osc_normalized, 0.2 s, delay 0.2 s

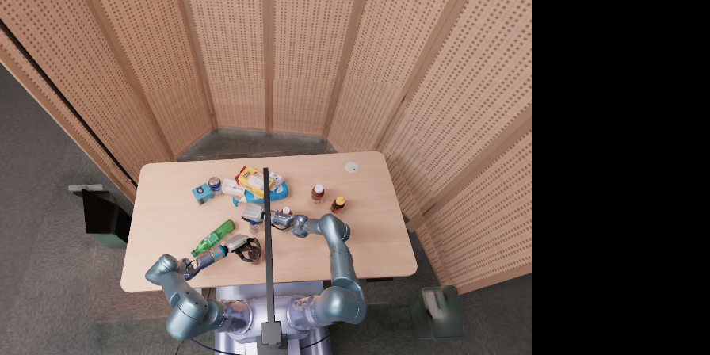R 438 58 105, -23 7 -97, 29 96 0, 27, tips -25 96 109, -45 123 133, -46 75 91, -54 66 71, -70 68 55. L 287 57 86, -50 -76 -41, 84 -55 0, 58, tips -3 86 127, 11 137 141, 18 75 88, 38 79 89, 57 85 84. Camera -104 -6 1432, 51 -1 -86, -4 -100 -2

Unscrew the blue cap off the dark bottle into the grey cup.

[0.000, 0.003, 0.003, -0.002, -0.005, 0.005, 1.00, 0.000, 0.000, 0.000, 0.000, 0.000, 0.000, 0.000, 0.000, 0.000, 0.000, 0.000, 0.000, 0.000, 0.000, 0.000, 0.000, 0.000, 0.000, 0.000, 0.000, 0.000, 0.58, 0.000, 0.000, 0.000, 0.000, 0.000, 0.000, 0.000, 0.000, 0.000, 0.000, 0.000, 0.000, 0.000, 0.000, 0.000]
